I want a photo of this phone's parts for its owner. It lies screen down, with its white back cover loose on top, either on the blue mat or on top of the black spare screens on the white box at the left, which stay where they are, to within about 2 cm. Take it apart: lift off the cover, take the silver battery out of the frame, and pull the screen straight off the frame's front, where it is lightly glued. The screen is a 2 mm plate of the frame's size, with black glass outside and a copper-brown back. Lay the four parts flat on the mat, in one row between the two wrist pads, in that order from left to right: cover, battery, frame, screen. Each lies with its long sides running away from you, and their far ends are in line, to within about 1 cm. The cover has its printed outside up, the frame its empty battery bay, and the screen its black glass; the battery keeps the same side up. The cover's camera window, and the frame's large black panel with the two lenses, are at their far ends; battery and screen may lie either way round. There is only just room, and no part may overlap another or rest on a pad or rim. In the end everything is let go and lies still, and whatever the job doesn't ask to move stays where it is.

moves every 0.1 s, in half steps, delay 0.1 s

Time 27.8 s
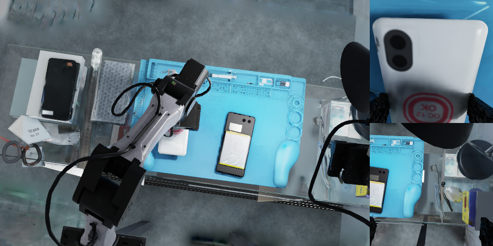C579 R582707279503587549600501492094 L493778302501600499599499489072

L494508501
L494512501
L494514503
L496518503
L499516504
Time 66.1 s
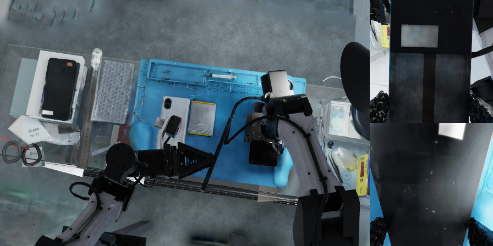C579 R550775293498600495599502490074 L513732272600499506499400500074

R494526501493500497500
R494522501
R494518501
R494516499
R494516499
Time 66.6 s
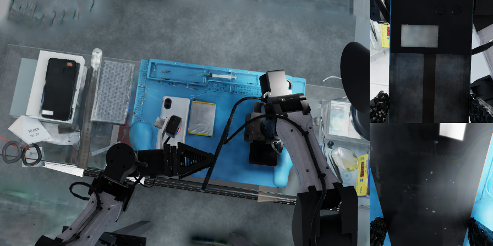C579 R550776294499600495599501490074 L513732272600499506499400500074

R494516499
R493516497
R494512499
R496504503
R499498504
R499496504
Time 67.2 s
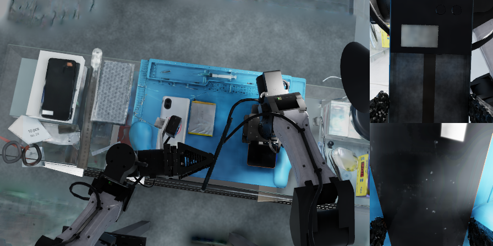C579 R550779293499600492599500490074 L513732272600499506499400500074

R498496502
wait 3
R497502496
R495508495
R493514495
R495520493
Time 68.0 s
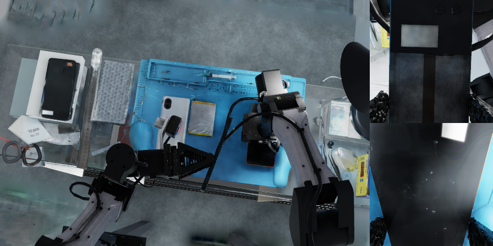C579 R549779294499600493599500490074 L513732272600499506499400500074

R497524492
R498526490
R500528488
R500530486
R502526488
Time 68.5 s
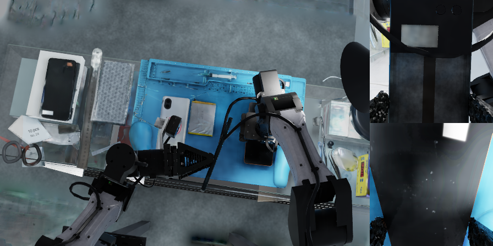C579 R548780294499600494599500490074 L513732272600499506499400500074

R502522488
R502518488
R502516486
R502516486
R502512488
